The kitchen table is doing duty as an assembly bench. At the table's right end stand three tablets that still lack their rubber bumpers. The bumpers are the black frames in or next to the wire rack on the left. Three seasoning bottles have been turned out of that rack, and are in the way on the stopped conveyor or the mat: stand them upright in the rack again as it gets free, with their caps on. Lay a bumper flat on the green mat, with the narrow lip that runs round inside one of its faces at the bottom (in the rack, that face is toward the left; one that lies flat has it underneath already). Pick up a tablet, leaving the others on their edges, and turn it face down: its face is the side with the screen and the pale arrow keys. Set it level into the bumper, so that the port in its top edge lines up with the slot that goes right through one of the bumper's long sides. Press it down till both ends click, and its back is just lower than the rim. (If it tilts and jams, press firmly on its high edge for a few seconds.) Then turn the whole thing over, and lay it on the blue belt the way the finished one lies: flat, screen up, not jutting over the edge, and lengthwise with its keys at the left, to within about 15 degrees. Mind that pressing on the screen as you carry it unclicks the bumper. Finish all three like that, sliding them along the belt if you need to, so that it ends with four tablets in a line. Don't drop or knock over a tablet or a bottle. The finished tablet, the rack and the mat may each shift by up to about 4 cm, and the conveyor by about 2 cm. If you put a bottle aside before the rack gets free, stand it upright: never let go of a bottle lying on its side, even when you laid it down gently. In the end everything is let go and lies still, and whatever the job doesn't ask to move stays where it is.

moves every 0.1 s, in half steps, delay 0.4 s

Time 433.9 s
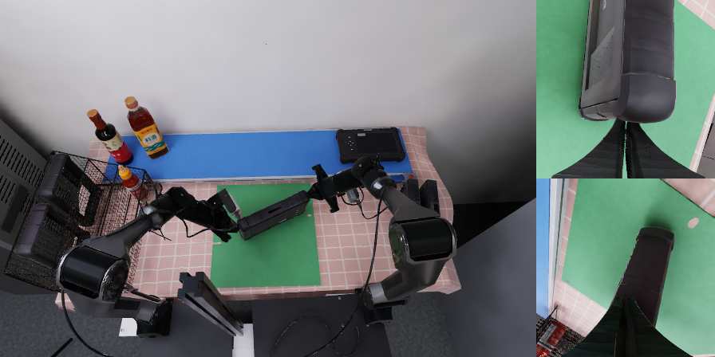C559 R522714363441580512539542418000 L470715338557582501544470415000

R487504485494490500500 L501492516508502500500
R498506494498494496500 L495498510506502502500
R508508504502496494500 L490502503506504504500
R515508515504500492500 L486506497504506506500
R521494523510494493500 L462490500506500506500
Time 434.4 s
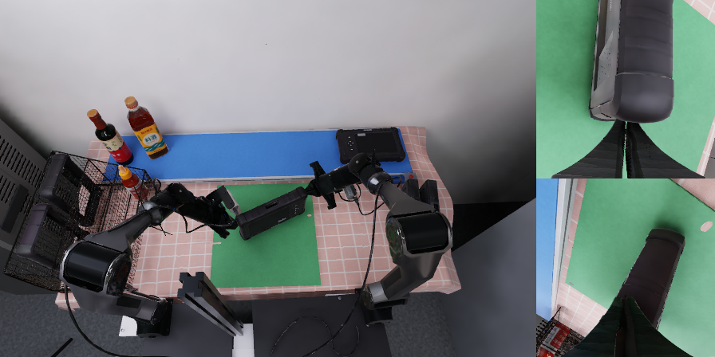C559 R521715365441580512539541417000 L469715341557582501544470415000

R525480529512486493500 L440472505506492504500
R528468534516480493500 L427458510510486503500
R519474521510482495500 L448466507508490502500
R509480513510478495500 L447468511510488505500
R502484508512474493500 L439468521510482505500
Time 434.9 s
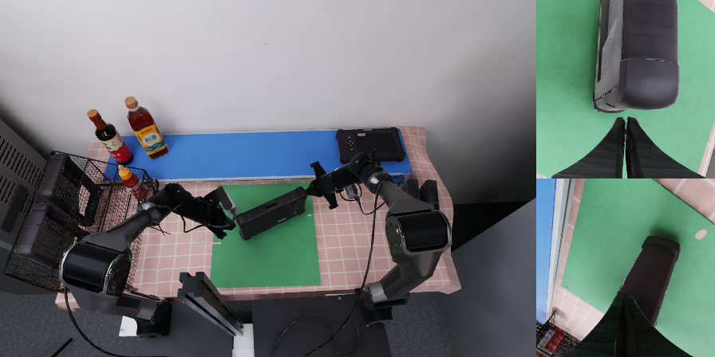C559 R522715366442581512541541419000 L465715341555583501544472415000

R499484512514472493500 L426462528512476505500
R497486510512478495500 L445468523510482505500
R498486508512476495540 L443466525512482505540
R498486508512474493540 L436460531514478505540
R495484510514470491540 L424454536516474505540
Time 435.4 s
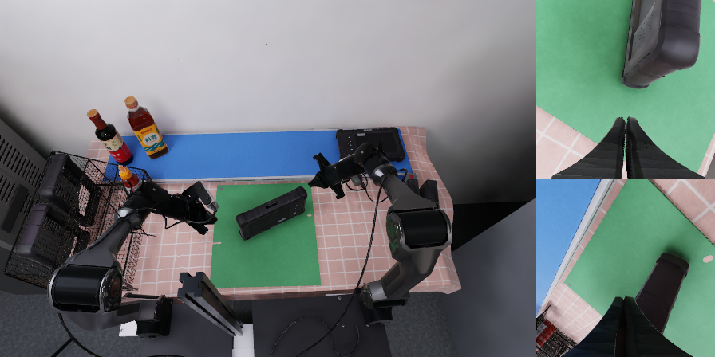C559 R526711371444582513552547429000 L453709343554584510553476419000

R496486506510476493531 L442462529514482505521
R494486506512476493517 L443460527514482505507
R494486504512472493506 L437456527516480505500
R492484506514468493500 L426450530518476507500
R492486504512474495500 L443458525516482507500
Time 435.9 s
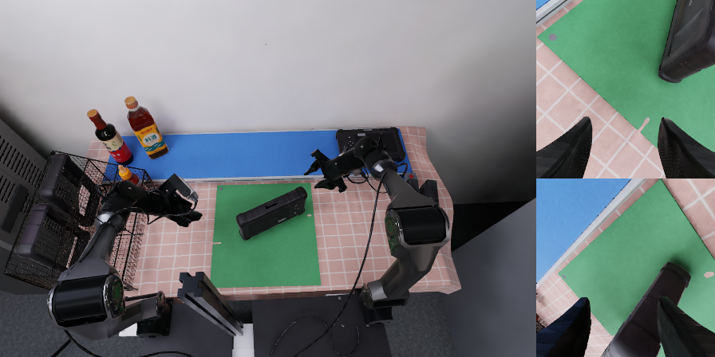C559 R526709374445583512564551442050 L439703347550584523566481427048

R492486502512474495500 L443456523514482507500
R490486501512472493500 L435452523514480507500
R490484503514470491500 L423446526516476509500
R490488501512476493500 L441456521514482509500
R490488499512476493500 L441458519514482507500
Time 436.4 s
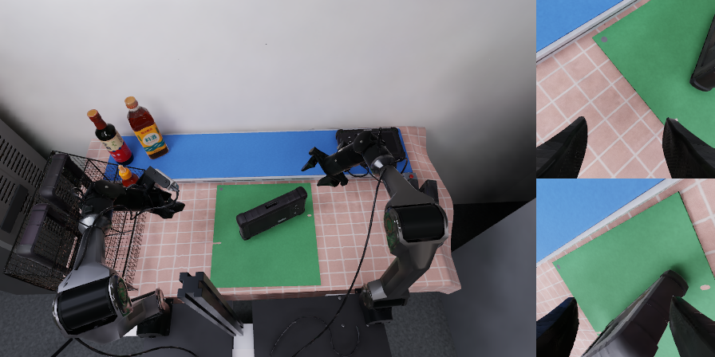C559 R526707375446583511573553457062 L427697352544583535576486437051

R490486499512472493500 L433458521514480507500
R488484501514468493500 L421452524516476507500
R490488499512474493500 L439460521514482507500
R490488499512476493500 L439462521514482505500
R488488499512474493500 L433460521514478505500
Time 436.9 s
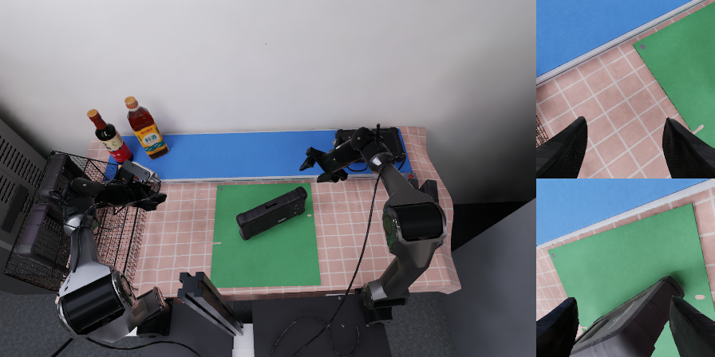C559 R525705376447584510580553473062 L414690355536581546585492448051

R488484499514470493500 L421454524514476505500
R490488497512474493500 L439462521512482505500
R490488497512474493500 L439458519512482505500
R488488497512472493500 L433452517514478505500
R486486497514470491500 L423444518516474505500
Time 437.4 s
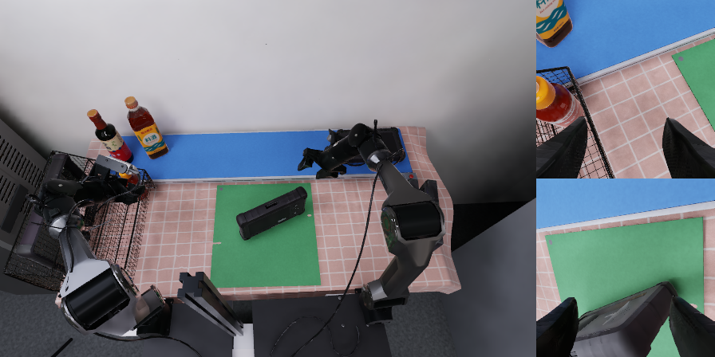C559 R523703377449585509585552491062 L400684358526578556592498460051

R488488497512476493500 L441454515514480503500
R488490495512476493500 L439454515514480503500
R488488495512474493500 L431452512514478503500
R486486495516470493500 L419446512514476503500
R488486495512476493500 L439456511512480503500
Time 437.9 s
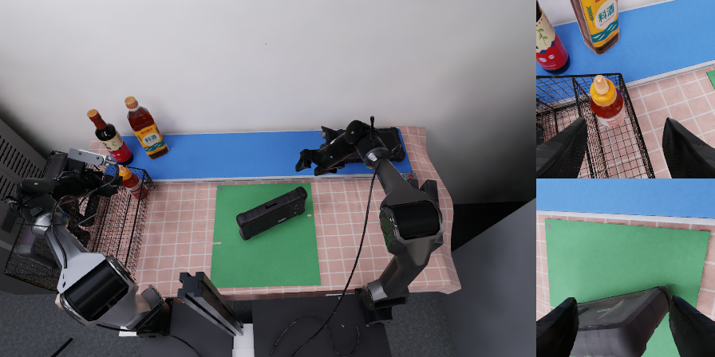C559 R522701377451587508587549509062 L387677360516575564596502473051

R486488495512474493500 L435464509510482501500
R486486493514472493500 L425472508510480501500
R484486493516468493500 L411472507512478499500
R486488493512476493500 L434476507510482501500
R486488493512476493500 L430486504510484501500
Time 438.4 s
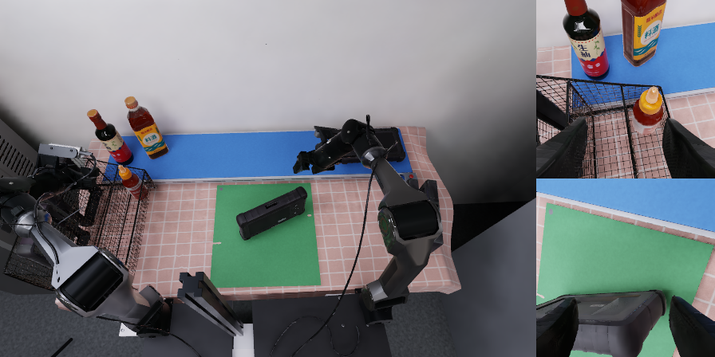C559 R520700376453588508586544526062 L374670361507571570599504486051

R486488491514474493500 L422494502508484498500
R485486489516470493500 L406498501510480501500
R486486491512476493500 L428494502508484502500
R483482489516470493500 L456488504506490504500
R479480485520462491500 L478482505506496506500
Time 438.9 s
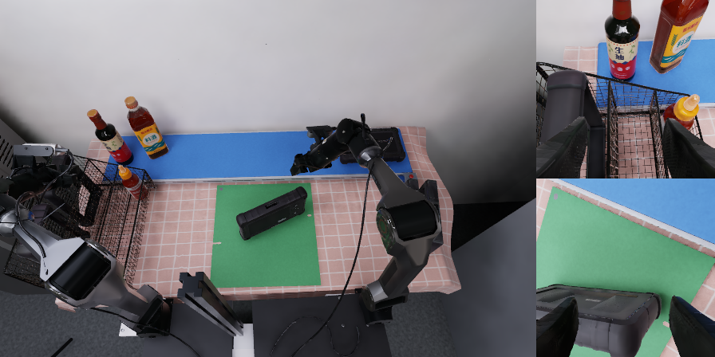C559 R518700375455589507582538543062 L361669361502568573600501496051

R473480479525454489500 L486482505506496506500
R471478476525452489500 L488484505506496506500
R473480475525452489500 L490484505504496506500
R473480473525450489500 L490484505504496506500
R475482471525450487500 L490486503504498504500
